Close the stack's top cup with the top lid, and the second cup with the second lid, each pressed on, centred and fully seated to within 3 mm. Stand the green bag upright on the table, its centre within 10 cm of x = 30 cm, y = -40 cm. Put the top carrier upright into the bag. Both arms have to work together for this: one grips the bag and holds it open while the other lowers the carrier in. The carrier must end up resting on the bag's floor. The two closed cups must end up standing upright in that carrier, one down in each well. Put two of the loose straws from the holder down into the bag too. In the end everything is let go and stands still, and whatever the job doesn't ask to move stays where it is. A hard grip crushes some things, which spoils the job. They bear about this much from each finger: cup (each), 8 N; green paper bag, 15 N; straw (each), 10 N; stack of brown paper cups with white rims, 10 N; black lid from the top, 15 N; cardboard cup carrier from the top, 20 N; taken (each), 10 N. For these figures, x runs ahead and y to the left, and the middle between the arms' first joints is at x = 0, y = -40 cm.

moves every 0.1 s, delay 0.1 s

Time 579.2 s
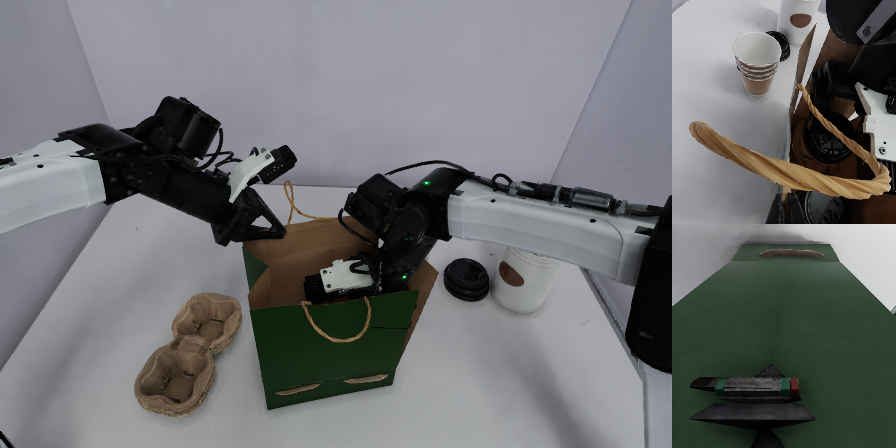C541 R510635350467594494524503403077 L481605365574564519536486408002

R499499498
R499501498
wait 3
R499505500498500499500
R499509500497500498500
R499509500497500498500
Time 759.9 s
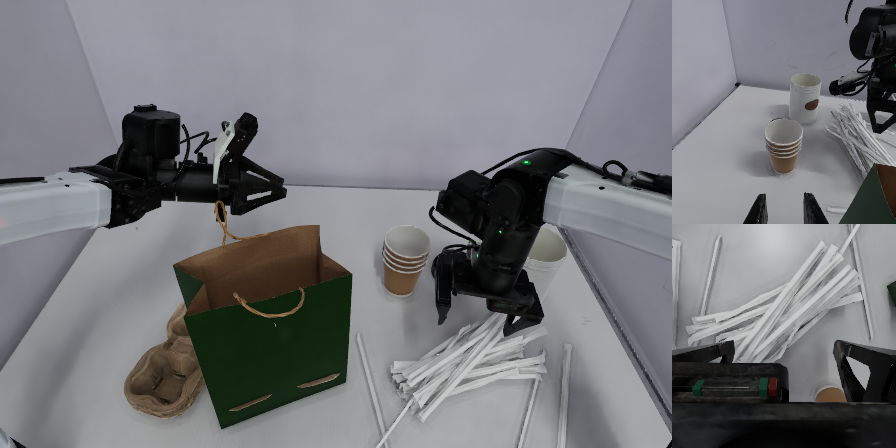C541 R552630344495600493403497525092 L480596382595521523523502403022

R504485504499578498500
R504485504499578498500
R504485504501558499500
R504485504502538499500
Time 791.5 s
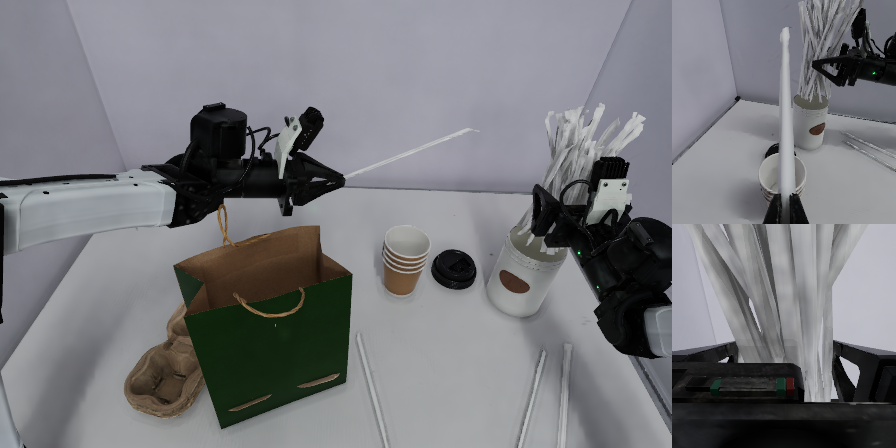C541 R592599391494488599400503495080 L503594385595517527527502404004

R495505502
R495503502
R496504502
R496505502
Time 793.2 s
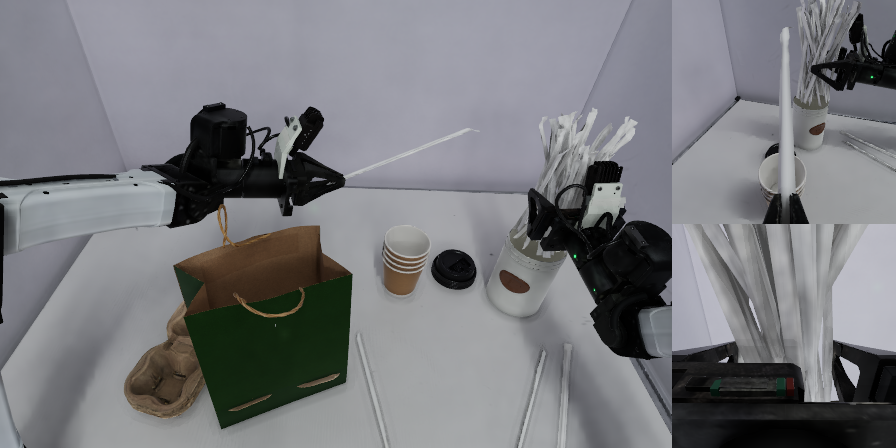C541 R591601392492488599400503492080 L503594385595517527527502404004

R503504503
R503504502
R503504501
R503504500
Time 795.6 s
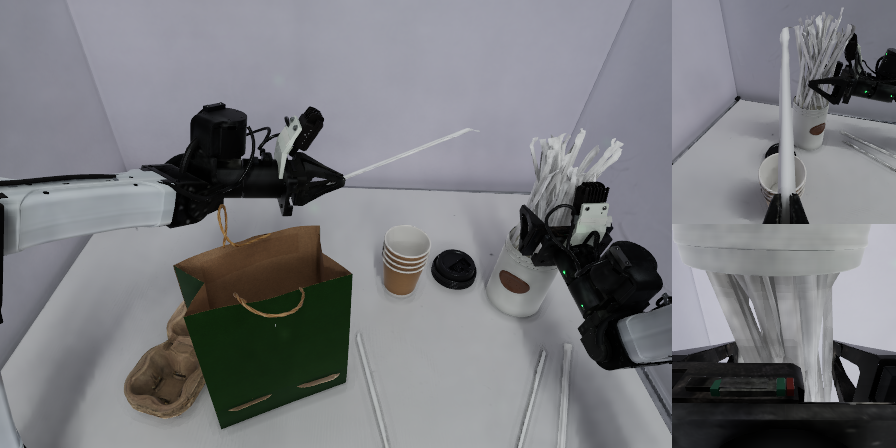C541 R591610392491488599400503492080 L503594385595517527527502404004

R501506501
R501506502499501500500
R501505501
R501503501
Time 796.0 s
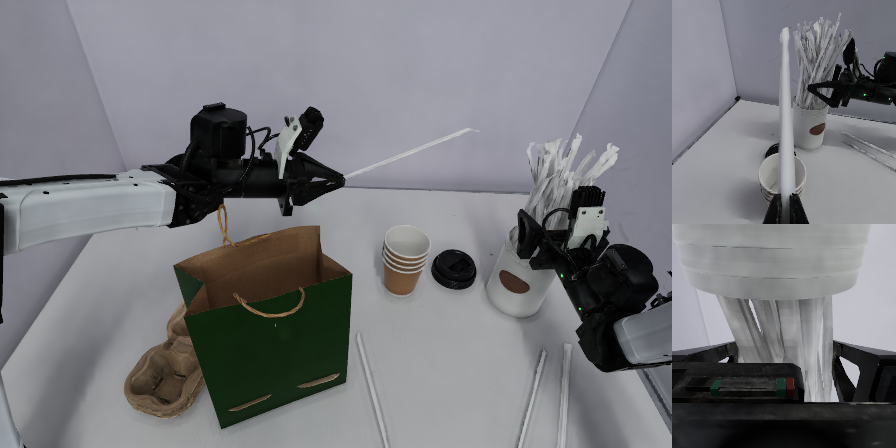C541 R591613392491489599400503492080 L503594385595517527527502404004

R501506502499501500500
R501506501
R501504501
R501505501499501500500
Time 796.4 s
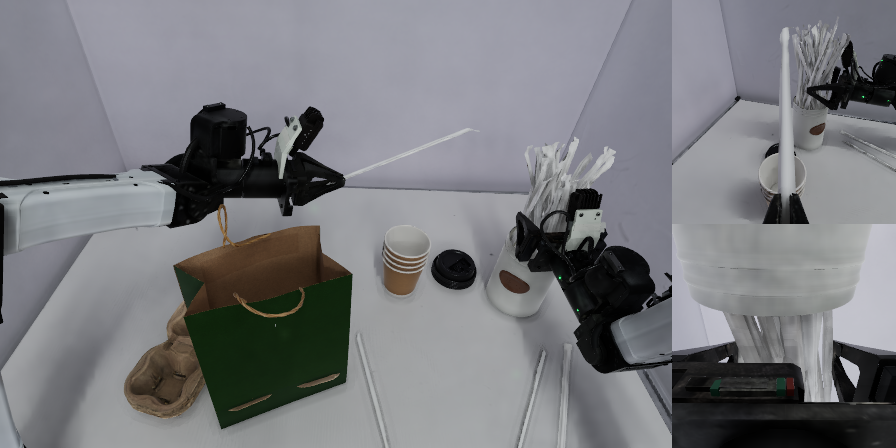C541 R591615393491491599400503492080 L503594385595517527527502404004

R501506502
R501505501
R501507502499501500500
R501506501
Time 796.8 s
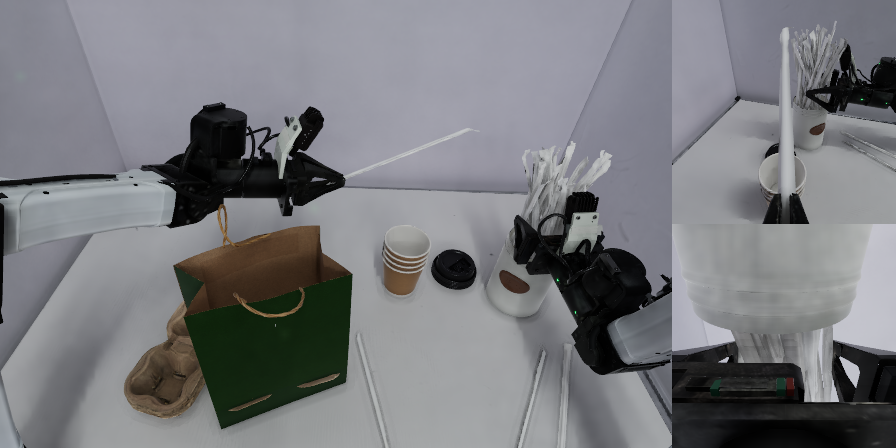C541 R591617393491492599400503492080 L503594385595517527527502404004

R502503501499501500500
R501505501
R501506502
R501506502
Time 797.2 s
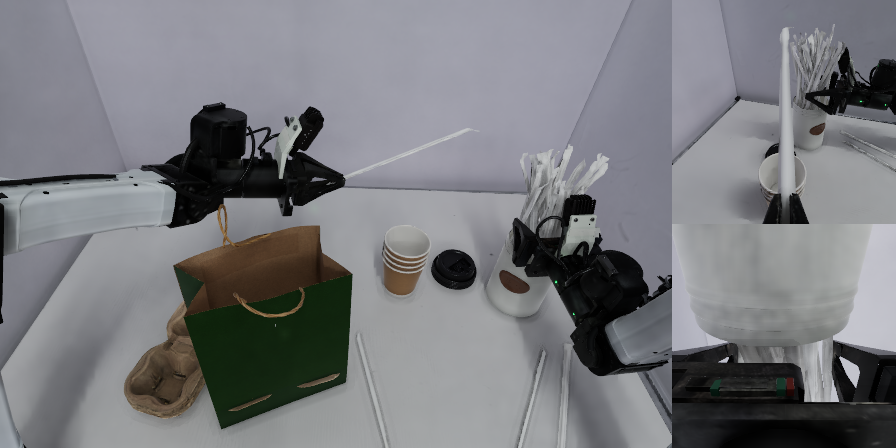C541 R591619393491493599400503492080 L503594385595517527527502404004

R501507502498501500500
R501504501
R501502501
R501502501
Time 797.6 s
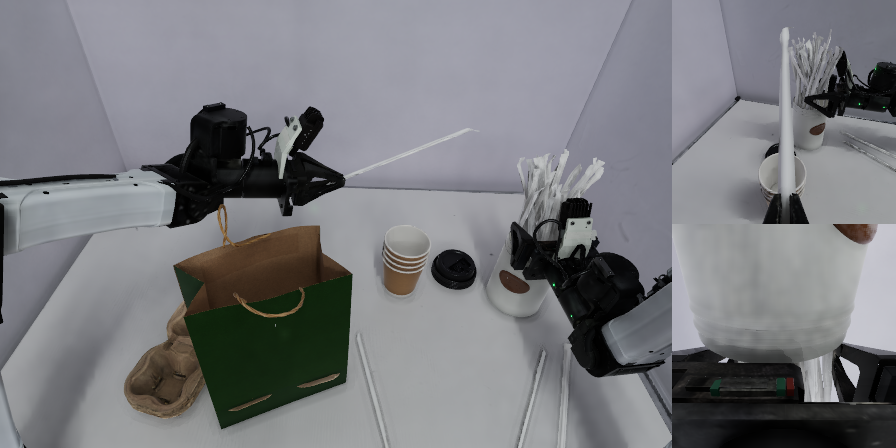C541 R591621394491495599400503492080 L503594385595517527527502404004

hold
hold
hold
R501500501500501500514
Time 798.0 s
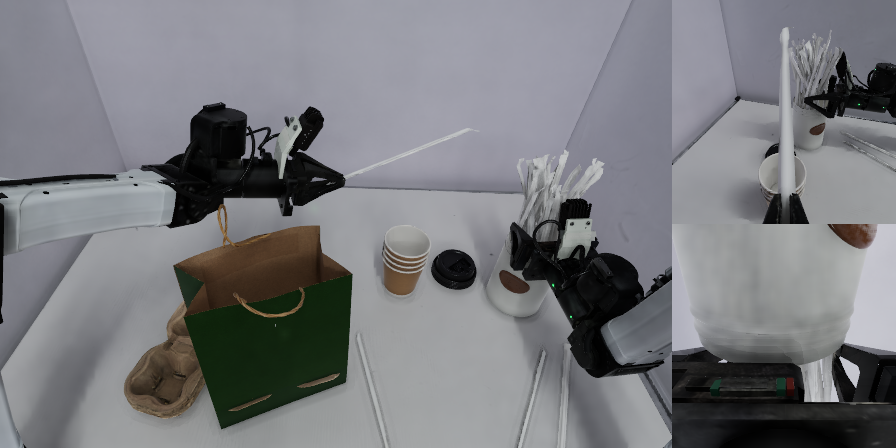C541 R591621394491495599400503492080 L503594385595517527527502404004

R501500501500501500505
hold
R501500501500500500495
hold
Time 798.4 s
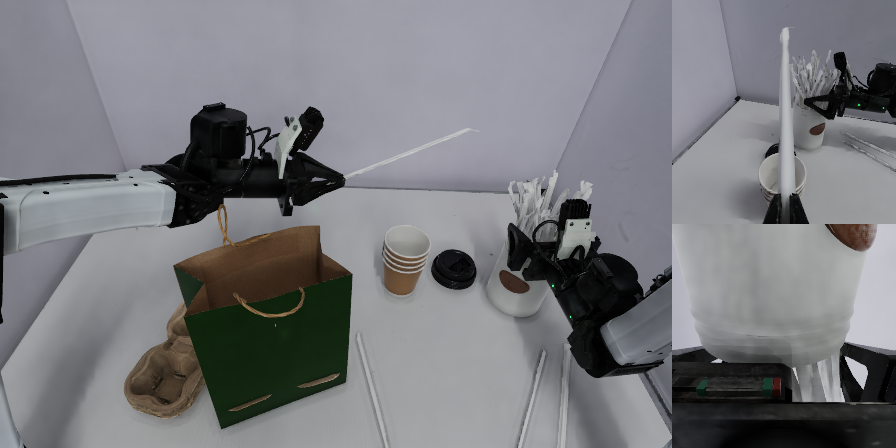C541 R591622394491495600400503492089 L503594385595517527527502404004

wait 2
R501500500500500500514
R503499500
R504499500
R505500500
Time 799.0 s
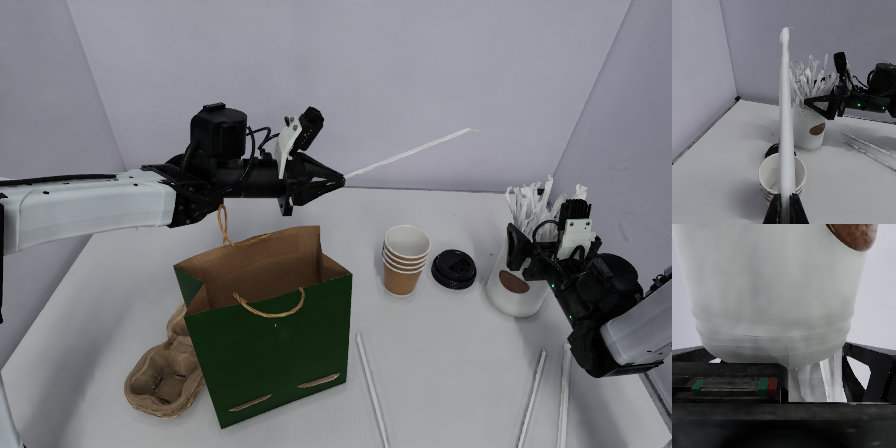C541 R591622394492495600400503492092 L503594385595517527527502404004

R505500500
R504499500
R502500500
hold
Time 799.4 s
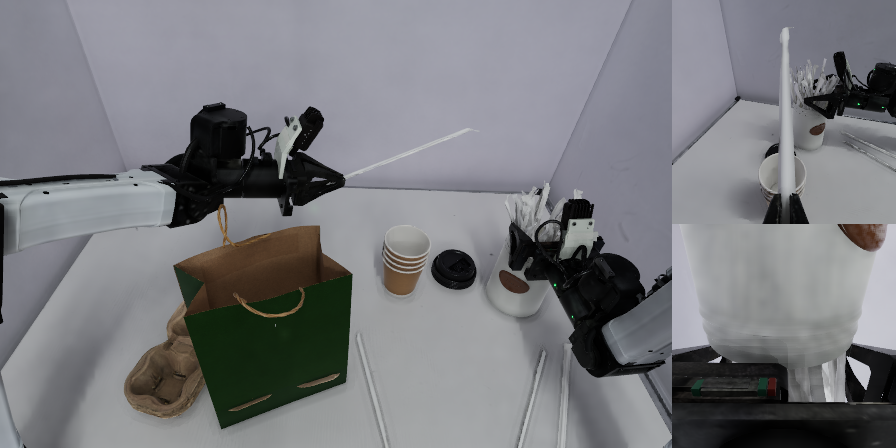C541 R592622394492495600400502492092 L503594385595517527527502404004

R501500498
R501500495499499500500
R502500493
R502500491498499500500
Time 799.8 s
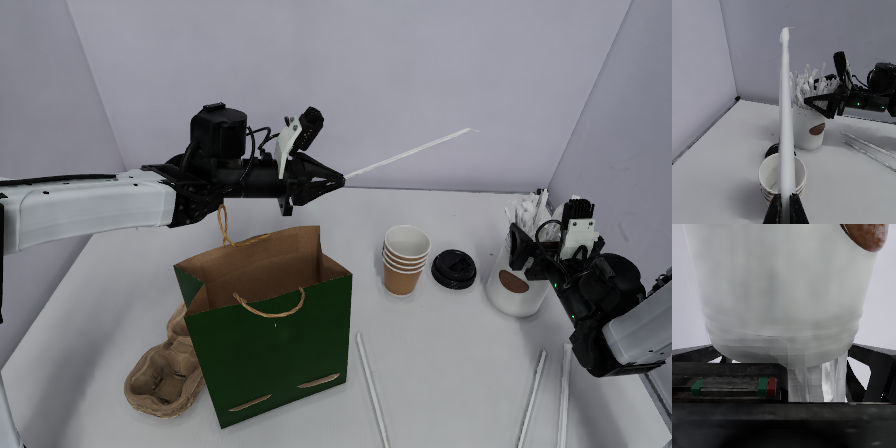C541 R592622394492495600400502492092 L503594385595517527527502404004

R502498490498499500500
R501495489498499500500
R501496489
R501499490497500499500
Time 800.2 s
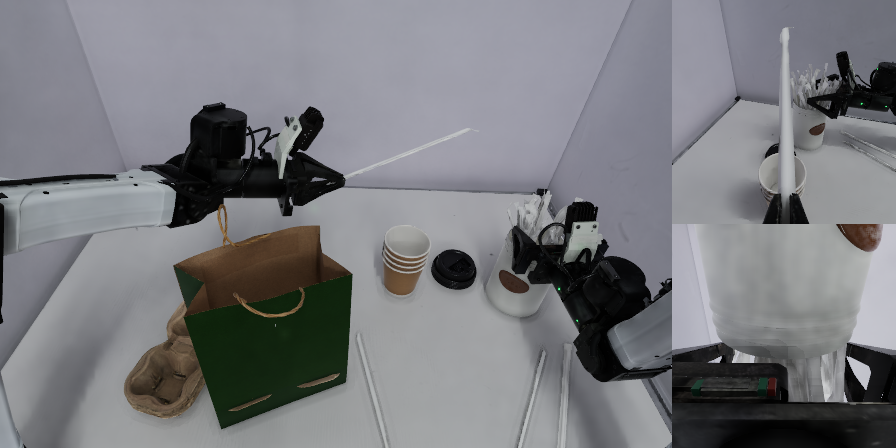C541 R593621392492496600400502492092 L503594385595517527527502404004

R502503490496500499500
R502503490495500499500
R502503489496500499500
R502502489496500499500
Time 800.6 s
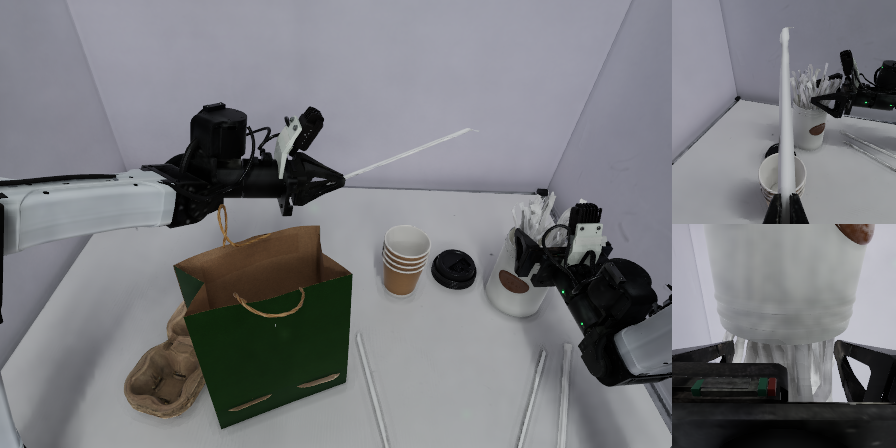C541 R593621390492497600400502492092 L503594385595517527527502404004

R503504488495500499500
R503505488495500500500
R503503486495500500500
R502504485494499499500
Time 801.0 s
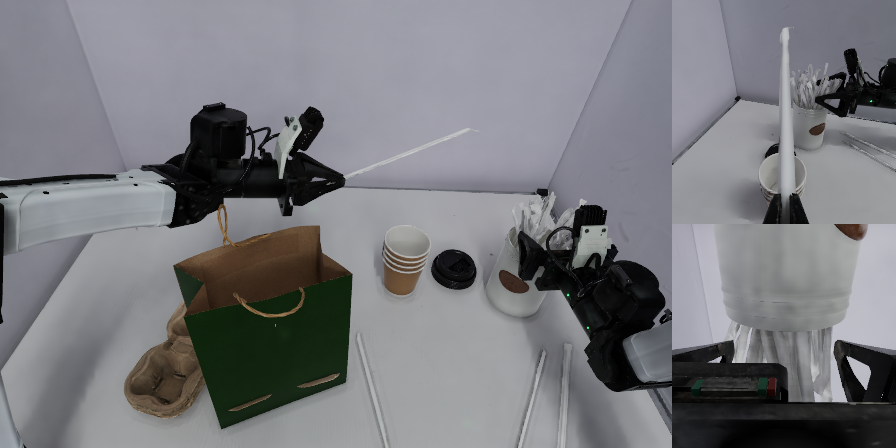C541 R593620387492499600400502492092 L503594385595517527527502404004

R502505484493499499500
R502505483492499499500
R502508482491499499500
R502511482490500499500
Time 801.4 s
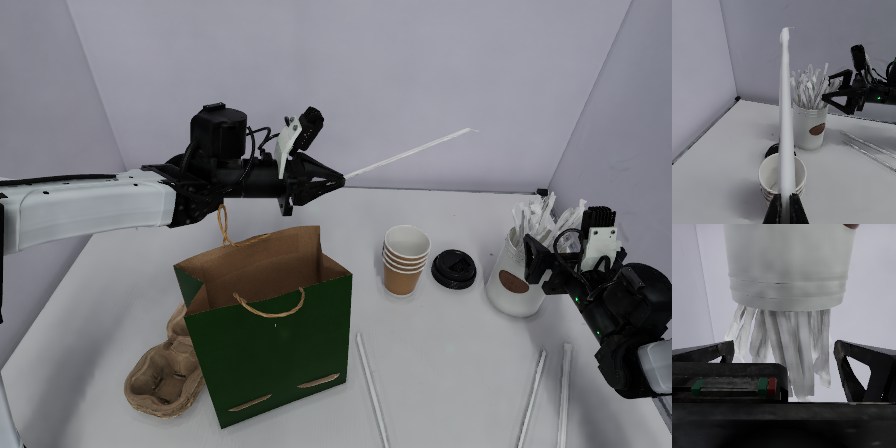C541 R594618383492501600400502492092 L503594385595517527527502404004

R502513486491500499500
R501515488491500499500
R501516488491500499500
R502514487491500499500
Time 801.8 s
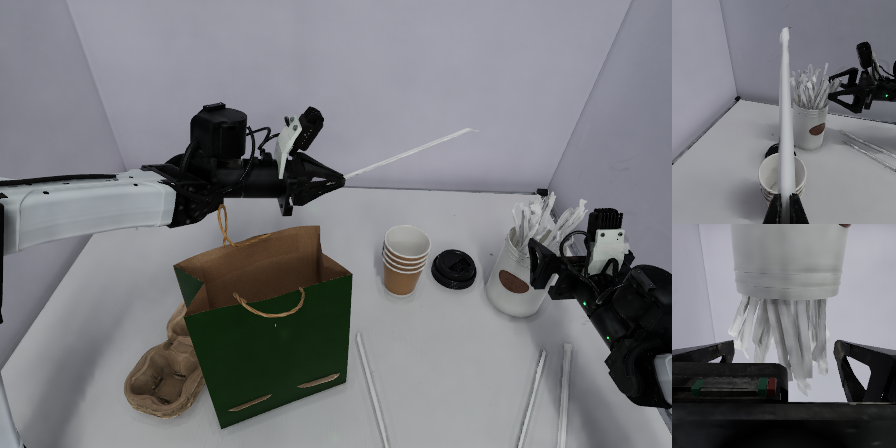C541 R594618380492505600400502492092 L503594385595517527527502404004

R502510487492500499500
R502510487492500499500
R502513487491500499500
R501515489492500499500
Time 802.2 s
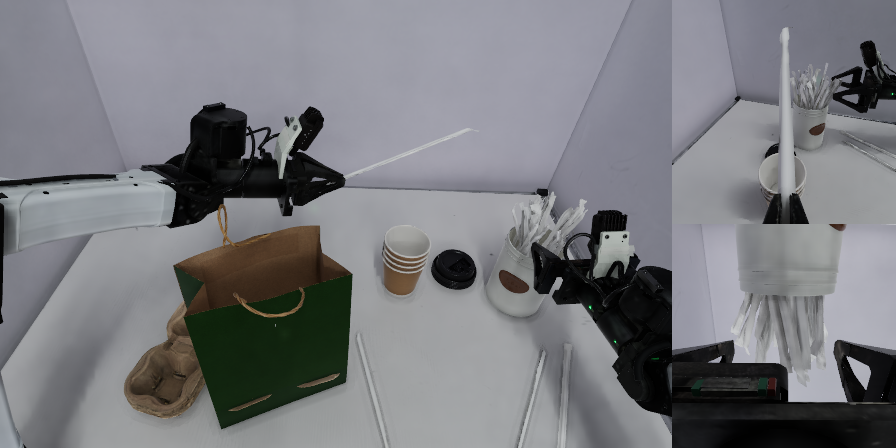C541 R594617377492507599400502492092 L503594385595517527527502404004

R501515492493500499500
R501515494494500500500
R501514496494500500500
R501511496495500500500
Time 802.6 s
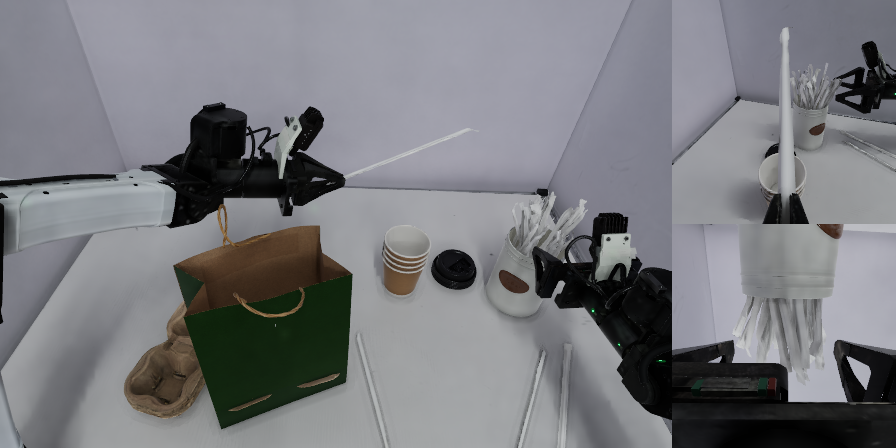C541 R594618375492510599400502492092 L503594385595517527527502404004

R501510496496500500500
R501507496
R501505497
hold
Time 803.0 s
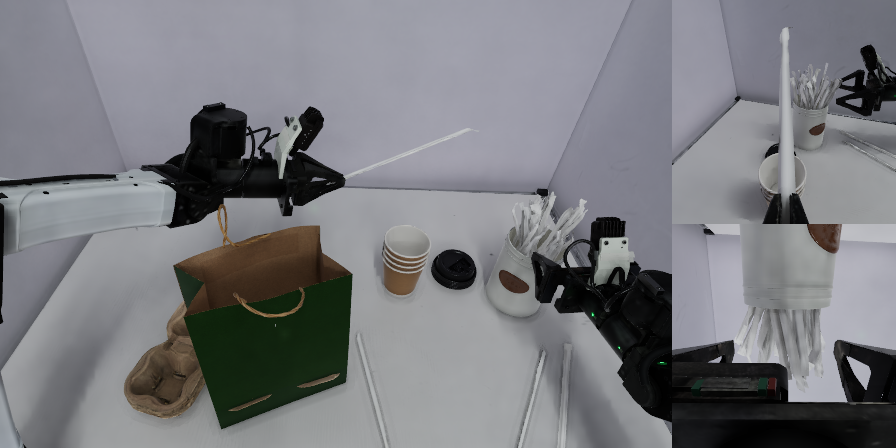C541 R595621374492514599400502492092 L503594385595517527527502404004

hold
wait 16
R500493490492500500500
R499487479484500501500
R497473476478500507483
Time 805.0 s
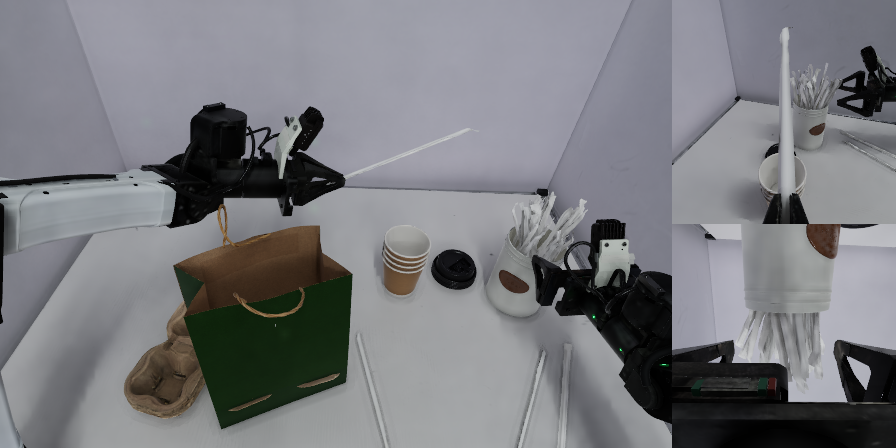C541 R595621373492516598400502492092 L503594385595517527527502404005

R494464479475501512483
R489474486471500518463
R485484488469500522474
R480490492471500525468
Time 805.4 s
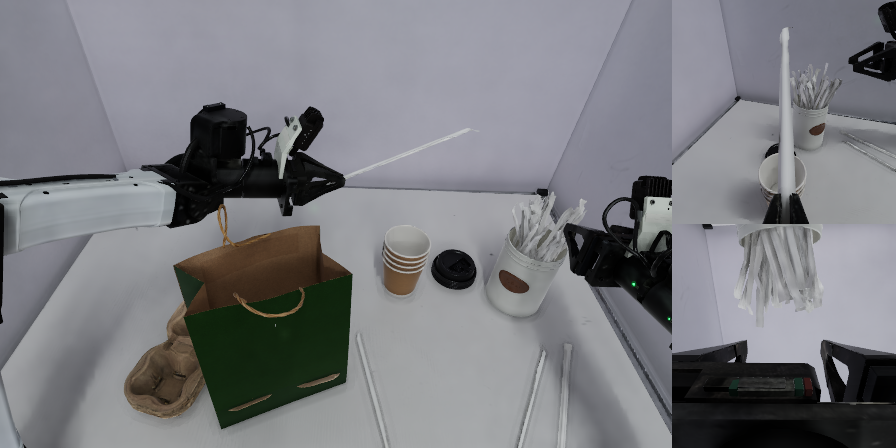C541 R595600369491522597401490493059 L503594385595517527527502404005

R475485496475499527484
R469483502480498528485
R466483506483498529494
R462482509486499530500
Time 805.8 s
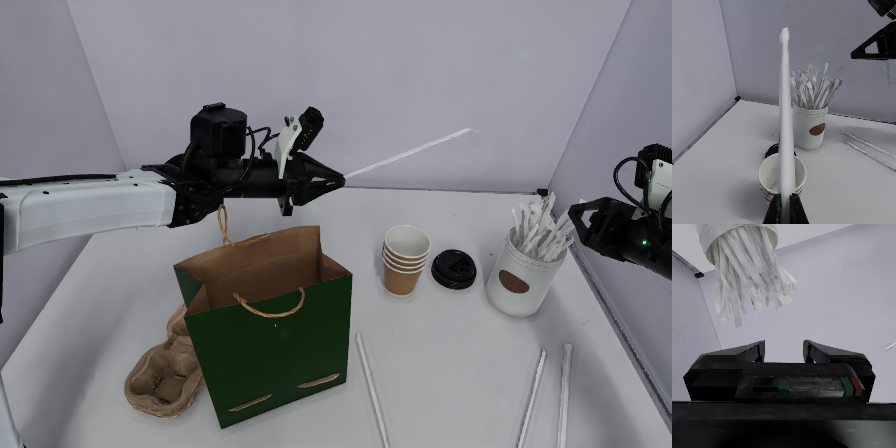C541 R589594370484538591406465498033 L503594385595517527527502404005

R459480513487499530500
R459479515487500530500
R459477517488501530500
R460475517488501529500
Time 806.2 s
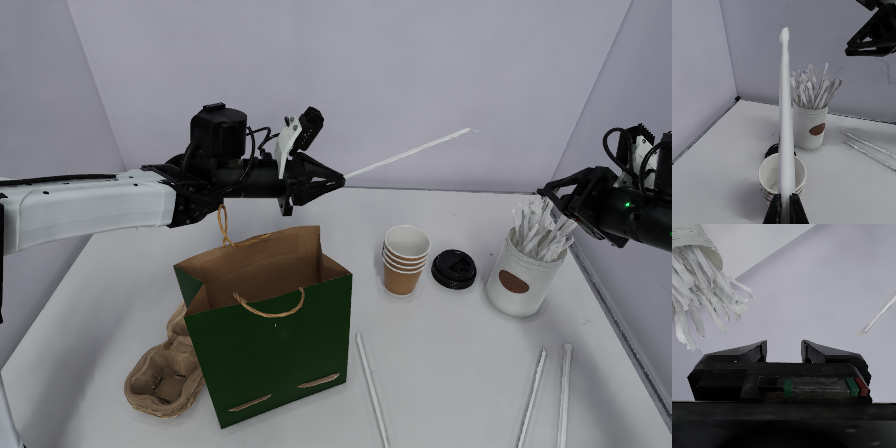C541 R578589375472542587420440503031 L503594385595517527527502404005

R459474517487501529500
R459474517486502529500
R459475517486502528500
R461478515485502526500
